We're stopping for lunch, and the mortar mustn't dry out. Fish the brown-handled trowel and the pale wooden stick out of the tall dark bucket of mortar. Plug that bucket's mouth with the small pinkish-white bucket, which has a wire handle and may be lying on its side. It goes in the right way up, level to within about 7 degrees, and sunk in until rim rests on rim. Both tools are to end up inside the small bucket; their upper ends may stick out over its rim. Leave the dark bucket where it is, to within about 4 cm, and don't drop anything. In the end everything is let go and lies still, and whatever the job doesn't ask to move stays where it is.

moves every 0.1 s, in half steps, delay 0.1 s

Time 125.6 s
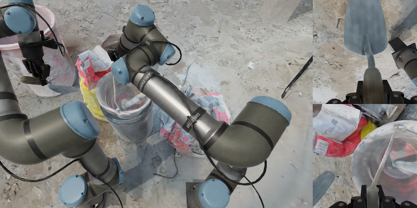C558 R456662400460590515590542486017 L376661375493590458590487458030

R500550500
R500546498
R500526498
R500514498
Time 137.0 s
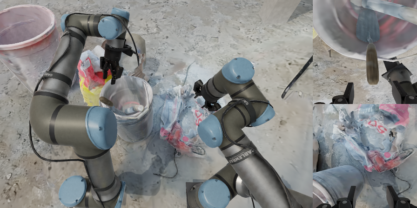C558 R549671361491595529557529423048 L440679394479589460576490436058

L408408461549486452500
L412410463546486454500
L425424470538488462500
L437436475534490470500
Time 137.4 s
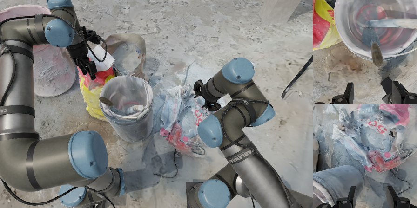C558 R549671361491595529557529423048 L424662388511599489578485440058

L459458482523494479500
L471470486517496485500
L488486495506498492500
L494494498
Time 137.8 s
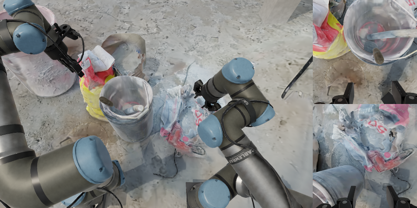C558 R549671361491595529557529423048 L416654385524597504579483441058

hold
hold
hold
hold
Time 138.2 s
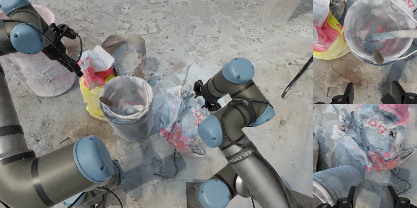C558 R549671361491595529557529423048 L416654385525597504579482441058

hold
hold
hold
hold
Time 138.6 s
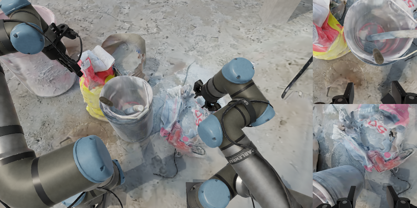C558 R549671361491595529557529423048 L416654385525597504579482441058

hold
hold
hold
hold
